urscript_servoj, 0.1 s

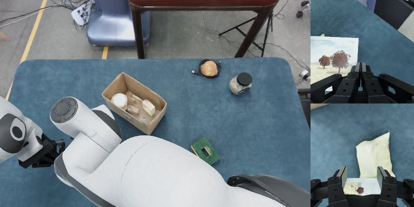R joints 28 24 20 -115 -12 137 62, 412 191 114, 1 0 -100, -78 -63 0, 46. L joints 11 0 8 -146 -11 120 120, 325 327 120, -35 -30 -89, -66 75 1, 1. Camera 247 -25 866, 39 1 -92, 1 -100 0
servoj([0.4877, 0.4239, 0.3464, -2.0117, -0.2175, 2.3985, 1.0742]) # right
rq_move(116) # right
servoj([0.1852, -0.0055, 0.1460, -2.5549, -0.1929, 2.0876, 2.0975]) # left
rq_move(251) # left

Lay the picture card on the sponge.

servoj([0.4609, 0.3632, 0.3499, -2.1021, -0.1781, 2.4362, 1.0848]) # right
rq_move(115) # right
servoj([0.1542, -0.0144, 0.1124, -2.5639, -0.2040, 2.0898, 2.0856]) # left
rq_move(255) # left
